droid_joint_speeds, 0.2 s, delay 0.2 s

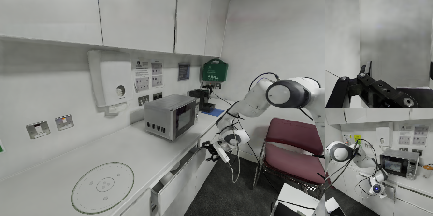R joints -13 30 -1 -126 111 145 -45, 601 -82 -103, 64 37 -67, 68 15 72, 87. Camera 144 662 548, 74 -59 -32, -62 -78 0

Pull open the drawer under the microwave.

[0.05, -0.25, -0.09, -0.31, -0.59, 0.12, 0.56, 0.00]
